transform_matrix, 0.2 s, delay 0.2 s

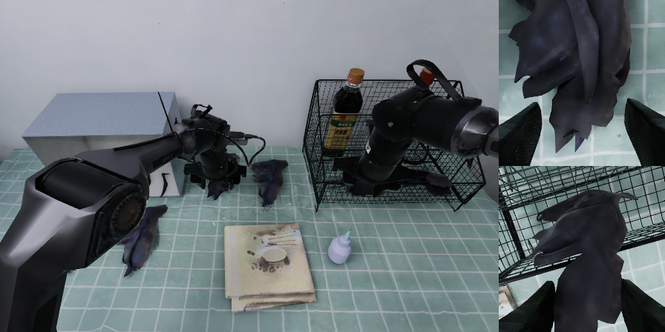R 369 -205 135, 18 -10 -98, -27 -96 5, 47. L 465 107 36, 21 3 -98, -3 -100 -3, 63. Camera 26 38 561, 69 -2 -72, -2 -100 1
right matrix: 0.947 -0.268 0.177 0.369 -0.254 -0.962 -0.099 -0.205 0.197 0.048 -0.979 0.135; gripper: 0.047
left matrix: 0.977 -0.030 0.213 0.465 -0.036 -0.999 0.025 0.107 0.212 -0.033 -0.977 0.036; gripper: 0.063

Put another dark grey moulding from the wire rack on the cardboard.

right matrix: 0.870 -0.276 0.408 0.343 -0.258 -0.961 -0.102 -0.206 0.420 -0.017 -0.907 0.187; gripper: 0.042
left matrix: 0.970 -0.058 0.237 0.424 -0.051 -0.998 -0.037 0.112 0.239 0.024 -0.971 0.085; gripper: 0.064
